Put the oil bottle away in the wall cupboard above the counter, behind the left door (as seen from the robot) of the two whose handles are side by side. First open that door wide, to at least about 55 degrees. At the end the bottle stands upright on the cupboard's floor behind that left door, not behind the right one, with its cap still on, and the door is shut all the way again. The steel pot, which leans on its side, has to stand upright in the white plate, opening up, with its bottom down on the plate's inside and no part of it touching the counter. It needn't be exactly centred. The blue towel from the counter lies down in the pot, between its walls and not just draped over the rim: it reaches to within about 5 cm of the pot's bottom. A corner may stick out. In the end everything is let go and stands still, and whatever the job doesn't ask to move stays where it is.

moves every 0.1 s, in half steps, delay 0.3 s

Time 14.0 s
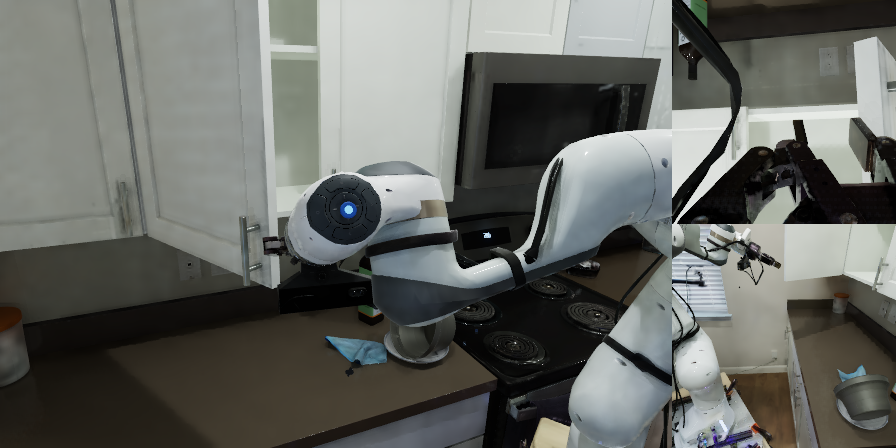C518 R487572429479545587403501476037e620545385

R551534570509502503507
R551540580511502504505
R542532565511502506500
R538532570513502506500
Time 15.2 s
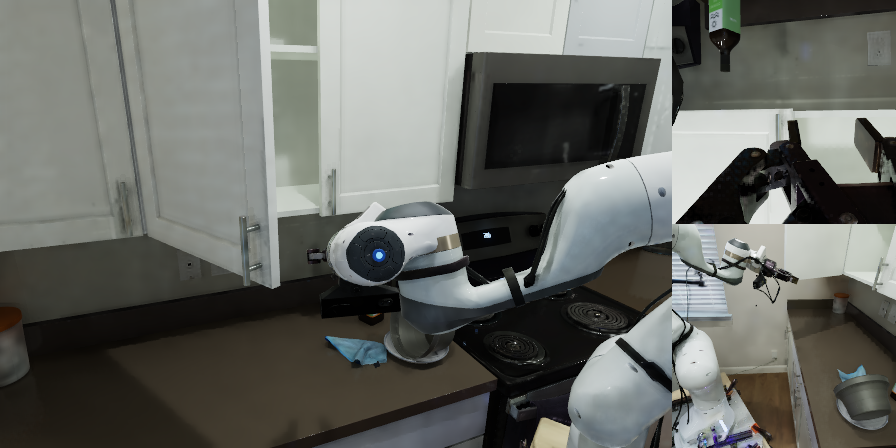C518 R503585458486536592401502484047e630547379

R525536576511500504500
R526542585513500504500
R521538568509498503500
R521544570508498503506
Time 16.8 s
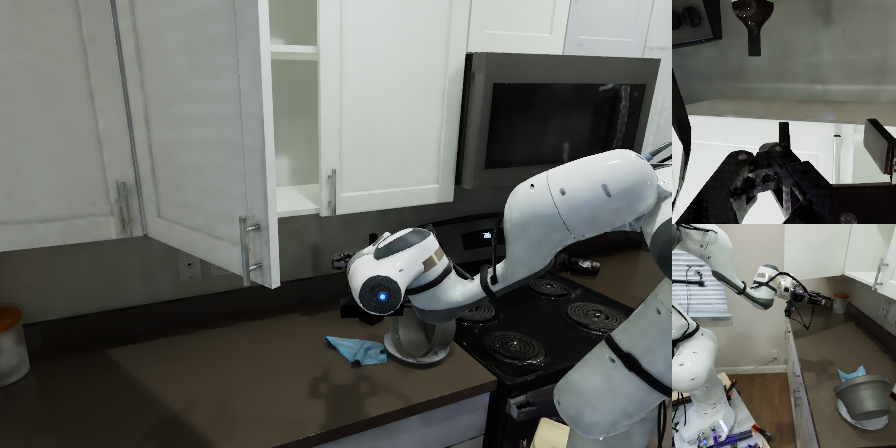C518 R516602500494518598400502494060e618545387

R520552572506500502500
R521552581508502503500
R516544566
R514548570504500501505
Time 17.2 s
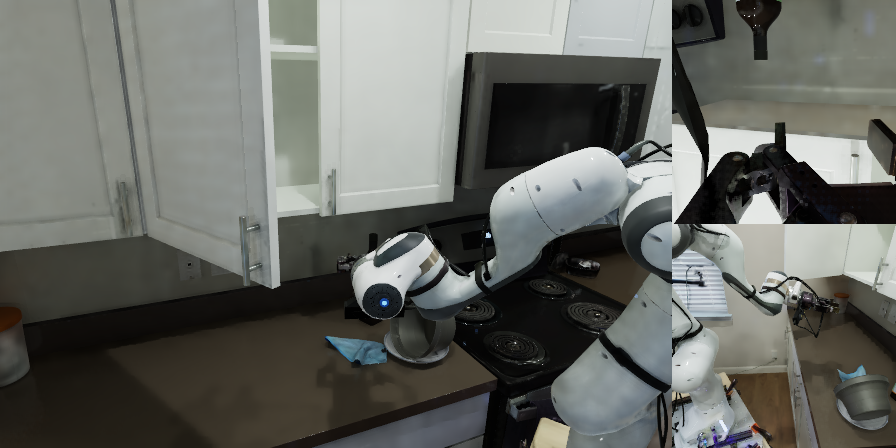C518 R519607510495515599400502495062e614544394

R513546574506500502505
R518548584506500502500
R513544568
R512548571504500501500
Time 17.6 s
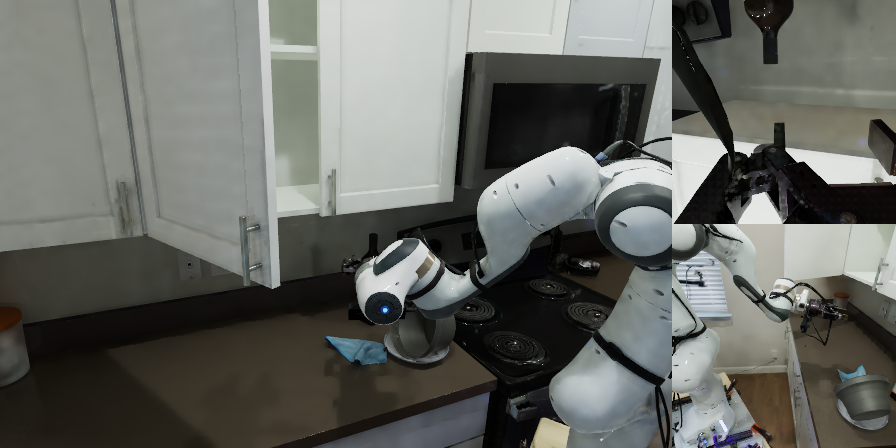C518 R522612520497511599400501497066e610543402

R513548576506500502500
R516552584508500503500
R511548567
R512550571504500501506
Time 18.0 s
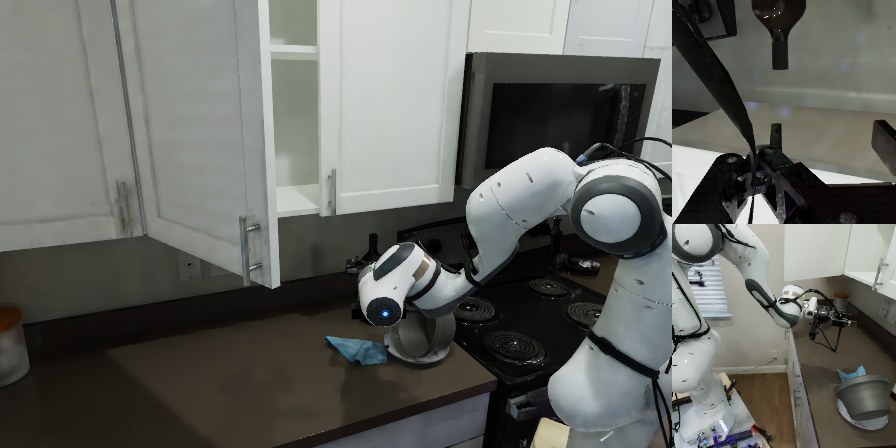C518 R525617530499507600400501499068e607544411

R511548575504500501506
R511550586506500502505
R508546570
R507548574506498502500
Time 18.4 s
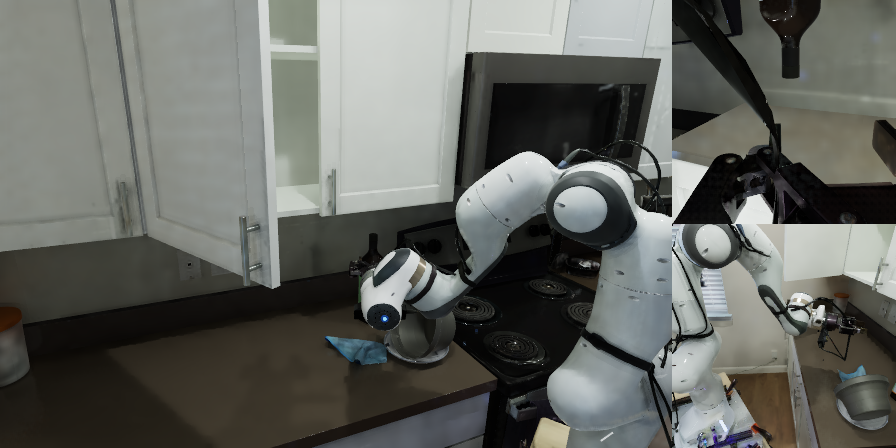C518 R528621541501503600400501501071e604546422

R506546578506498502500
R506546589508498503500
R504540571506498502500
R500540570506496502500
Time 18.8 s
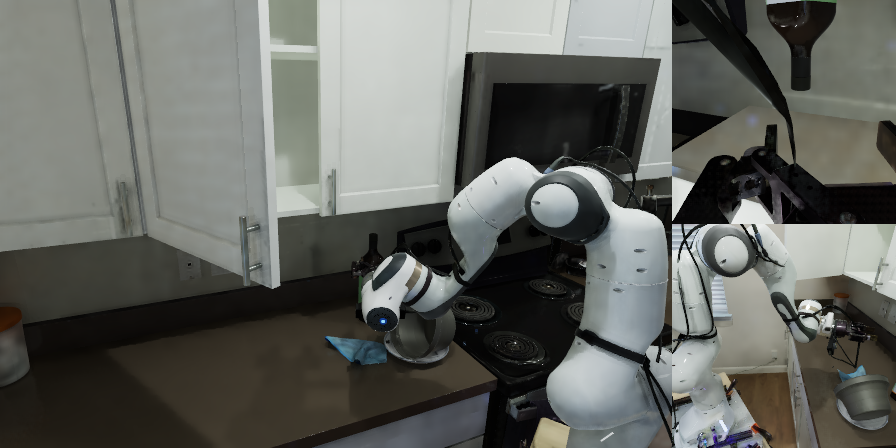C518 R531626551503499600400501503074e602549432

R496536564506494502500
R494532561506494502500
R496530558504496501500
R496528549
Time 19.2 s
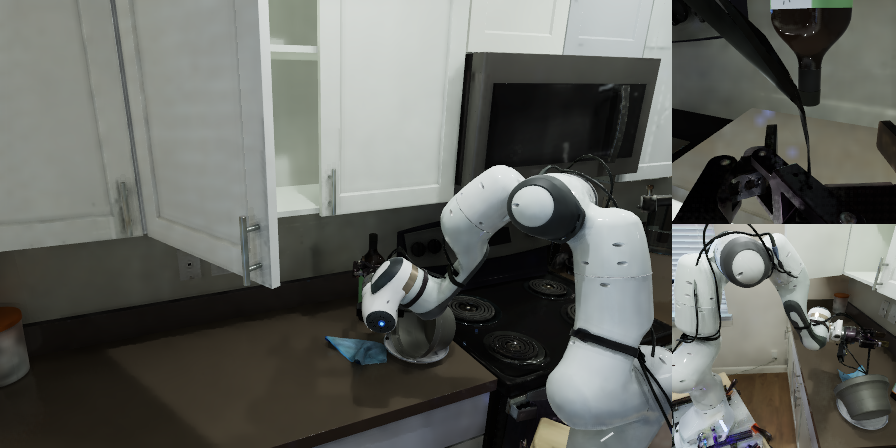C518 R532629562504495600400501505074e600554441

R496522532
R496520526502494501500
R497518522502494501500
R497518522502494501500e508516528
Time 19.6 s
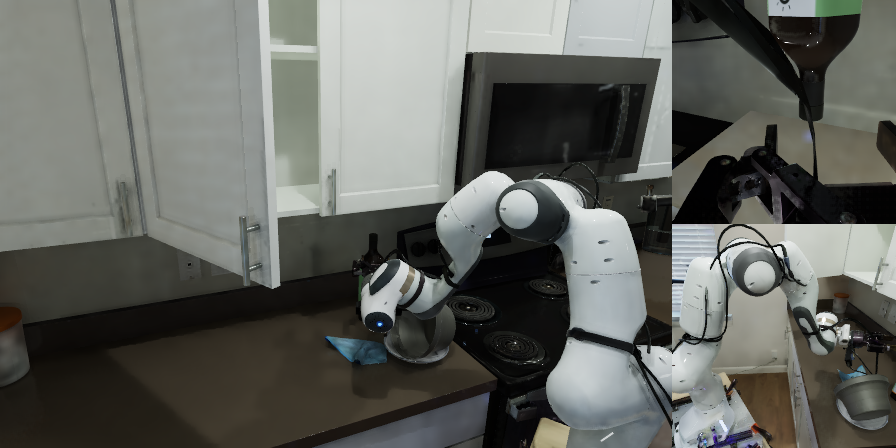C518 R532631570505492600400500505074e599558447

R499520523502494501500e509516528
R499522523500494500500
R497522522
R494520517
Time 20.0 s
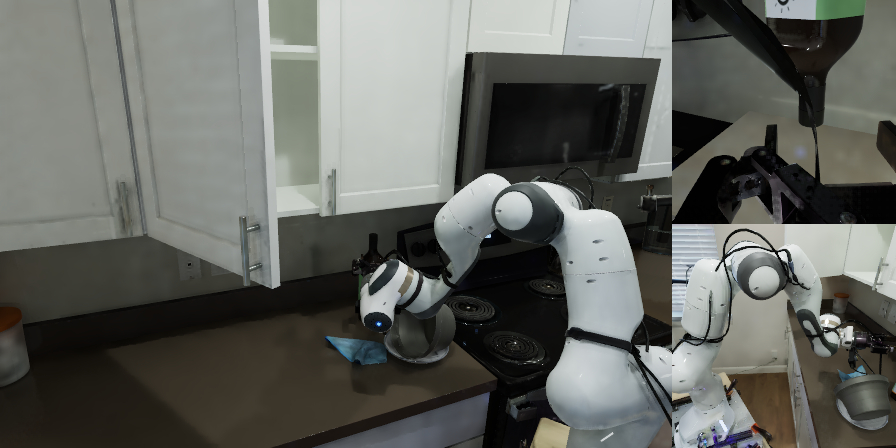C518 R532632573505490599400500505074e598560450

R492516510500494500500
R492516504500494500500
R494516500498494499500
R494516500498494499500
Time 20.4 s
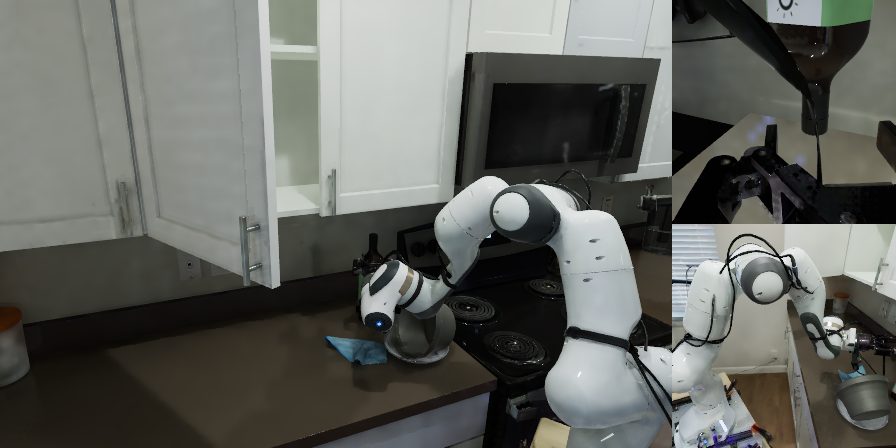C518 R532633576505489599400500505074e599561452

R494514500497494501500
R498512499
R500510500
R500508500
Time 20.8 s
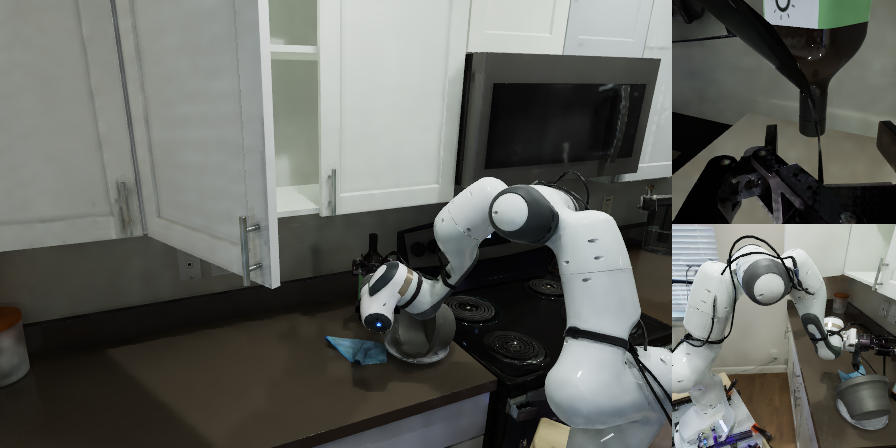C518 R532633576504489599400500504074e599562453

R499506497
R499504497
hold
hold
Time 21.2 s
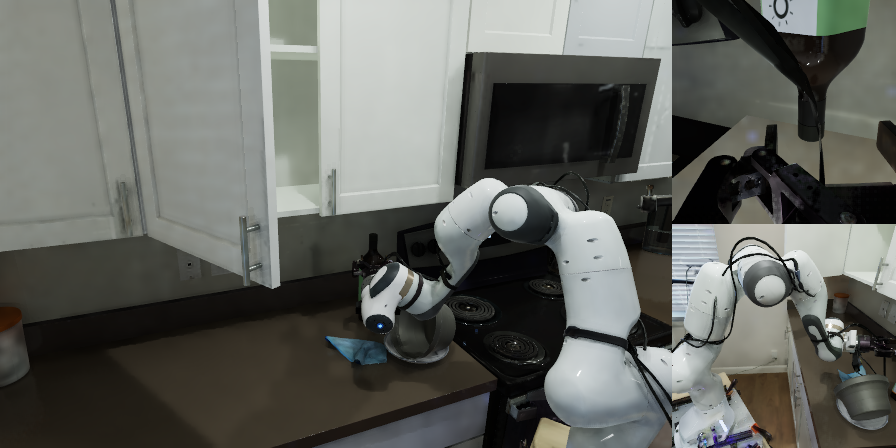C518 R532634577503489599400500503074e599562454

hold
R501496498
R501496498
R501496496
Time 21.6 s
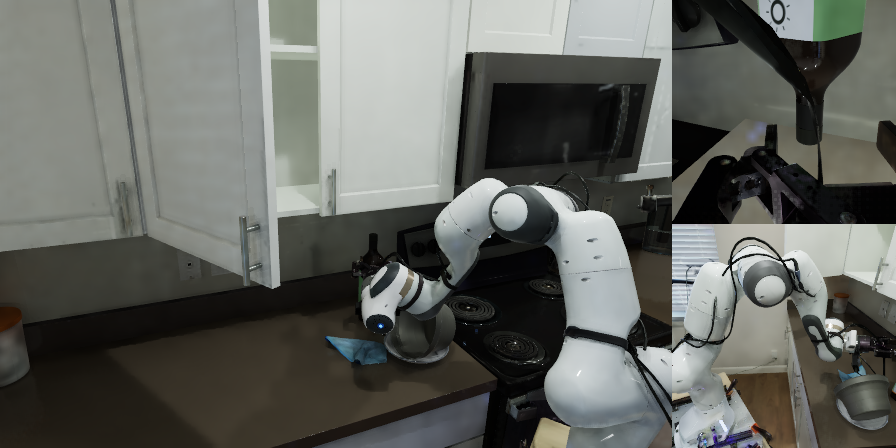C518 R531635576503490599400500502074e599562454

R501496496
R503494516
R503492535
R504488565
R502488589
R501496580
R495504583
R491512583
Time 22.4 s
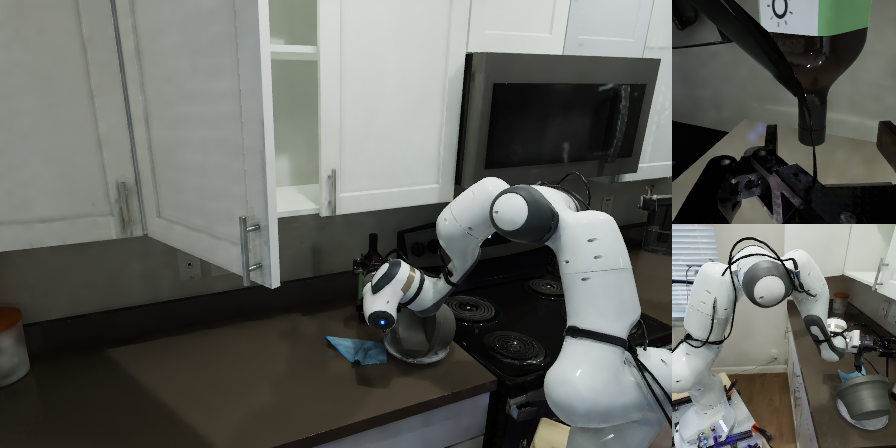C518 R532633580502490599400499502074e600563455

R490512581
R491510577
R491512558499502496460
R490512541499502496460
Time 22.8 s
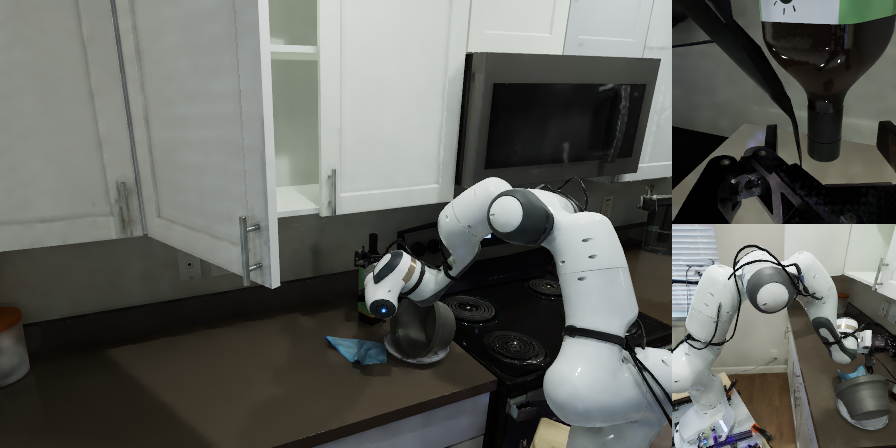C518 R533631590501490599400498501074e601565458

R489514526500502494460
R490514518500502494460
R490512516499502496460
R491512514501502496460
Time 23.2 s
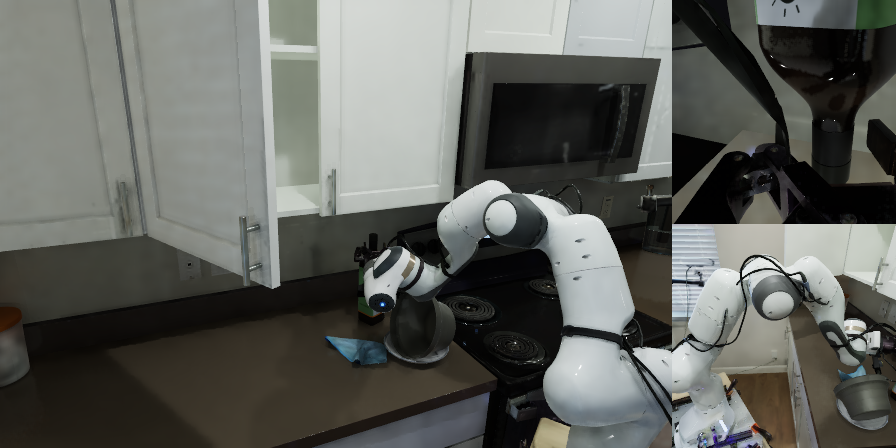C518 R533631596502490599400498501057e601569462

R492510512501502496466
R497510509501502498470
R500510506501502498470
R503510505500502500470
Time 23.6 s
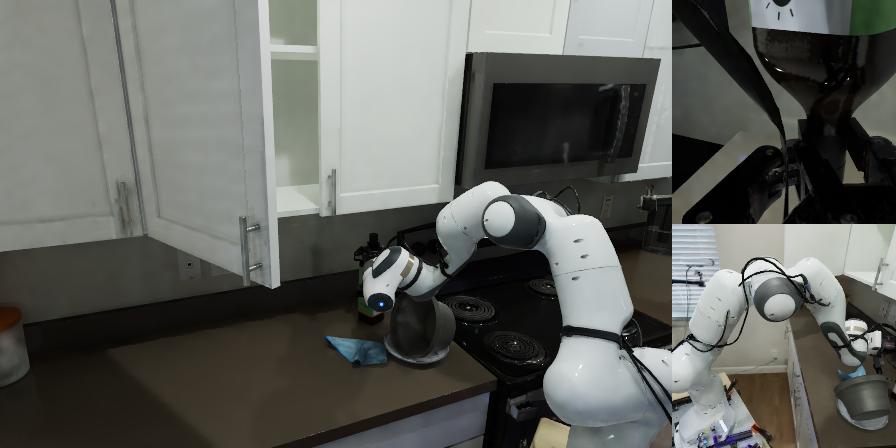C518 R532631597501490599400499501030e600570463

R504510501
R504510499
R505510497
R505510497
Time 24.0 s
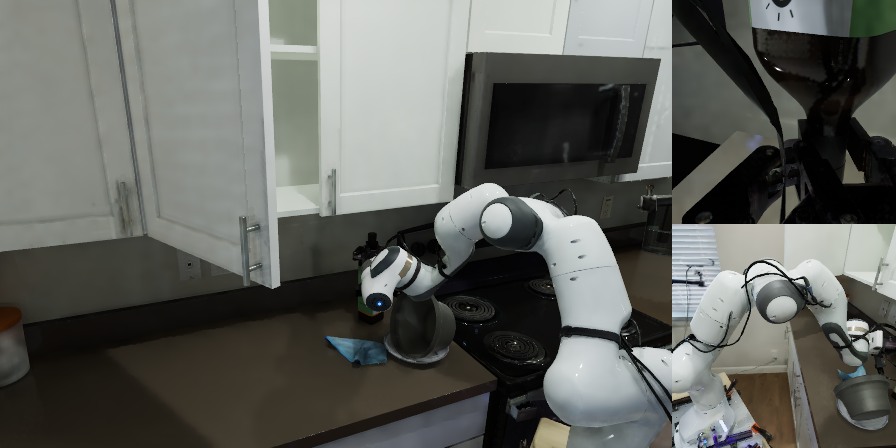C518 R532631599502489599400500502030e599571463

R504492493
R506474489
R507456466
R511438442
R513430430
R513422422
R511422434
R513422448
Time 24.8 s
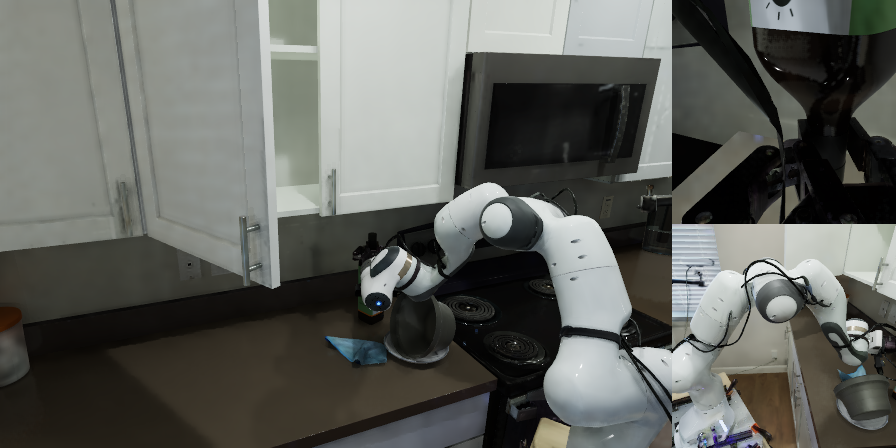C518 R532631598503490599400500503030e599570463

R513420462506500500490
R514420471508500501490
R513420475508500501490
R512420477508500501490
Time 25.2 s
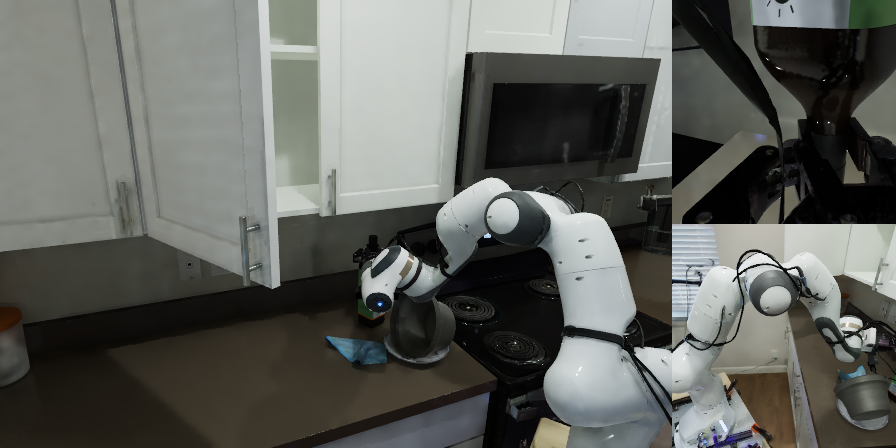C518 R532631592502493600400500502030e600566459

R511420479508500501490
R508420484510500501490
R503422491510500501490
R499428497510500501490
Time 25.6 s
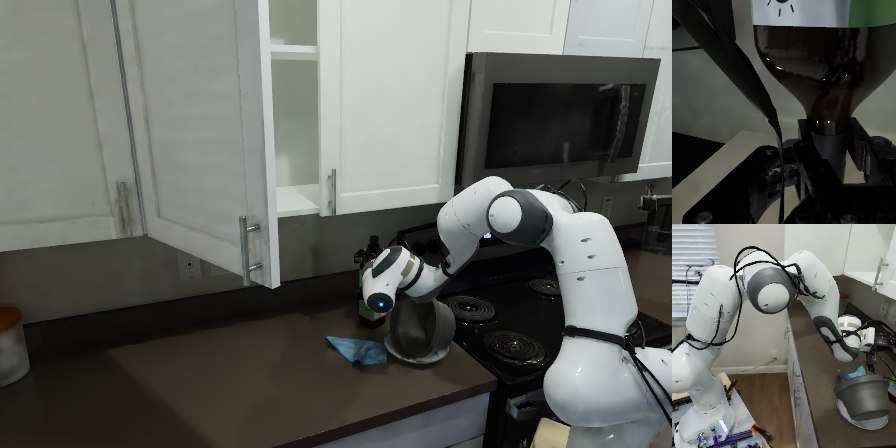C518 R533631590502494600400501503030e601565458

R497444501508500501490
R497470503
R498494506
R498512506
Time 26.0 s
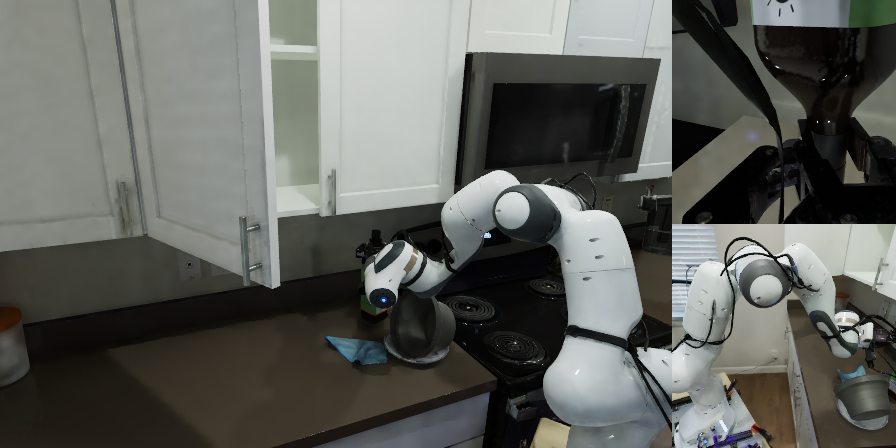C518 R534623588502491600400500502030e602562454

R498516506
R497514508
R497508509
R497504509
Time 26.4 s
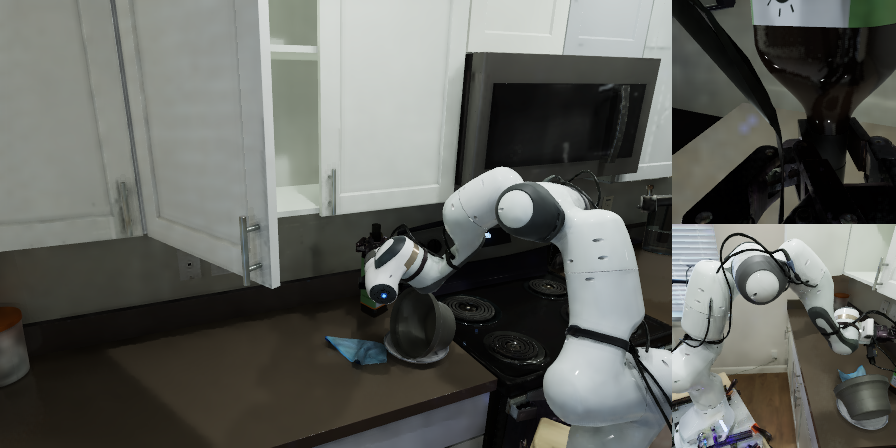C518 R534620588502489599400500502030e602560453

R497500509
R495496509
R495494509
R496496507
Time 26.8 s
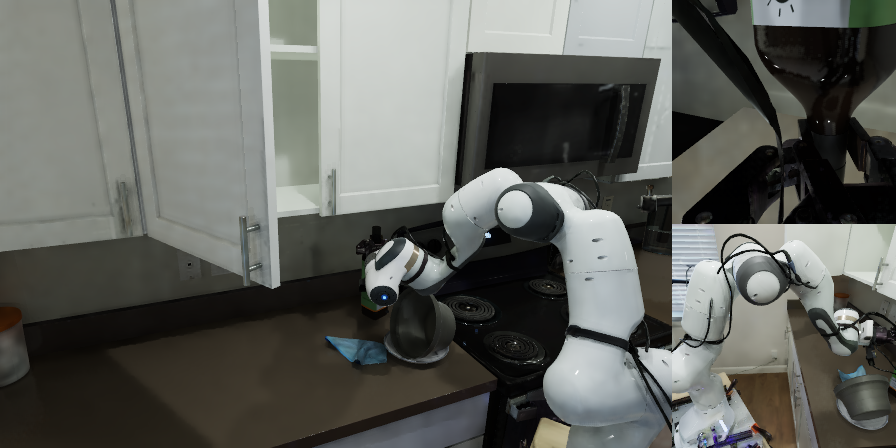C518 R534622587502490600400501502030e602561453

R496498505
R495500503
hold
hold
